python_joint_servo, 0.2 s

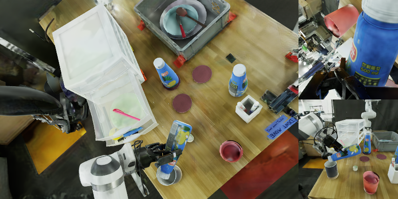R joints 7 20 13 -135 -83 117 95, 517 -10 151, 36 -77 -53, 33 63 -70, 66. Camera 467 -203 979, 26 35 -90, 11 -94 -33
arm.servo_j([0.128, 0.345, 0.226, -2.363, -1.452, 2.043, 1.654])
arm.gripper.move(0.066)

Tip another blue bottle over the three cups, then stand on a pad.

arm.servo_j([0.084, 0.341, 0.234, -2.325, -1.325, 2.103, 1.399])
arm.gripper.move(0.026)
